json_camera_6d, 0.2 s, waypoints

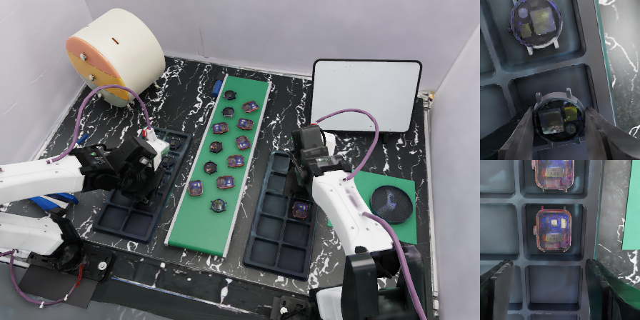R 160 81 896, 12 9 99, 97 19 -14, 53. L -240 87 953, 22 11 97, 89 38 -24, 36. Camera 888, 0 -55 -83
{"right": {"position": [0.160, 0.081, 0.896], "rotation": [0.203, -0.977, 0.069, 0.972, 0.193, -0.137], "gripper": 0.053}, "left": {"position": [-0.240, 0.087, 0.953], "rotation": [0.397, -0.918, 0.018, 0.892, 0.381, -0.242], "gripper": 0.036}}

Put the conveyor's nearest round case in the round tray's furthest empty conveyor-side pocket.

{"right": {"position": [0.160, 0.081, 0.896], "rotation": [0.202, -0.977, 0.069, 0.972, 0.191, -0.136], "gripper": 0.054}, "left": {"position": [-0.243, 0.091, 0.959], "rotation": [0.392, -0.919, 0.033, 0.896, 0.373, -0.238], "gripper": 0.023}}
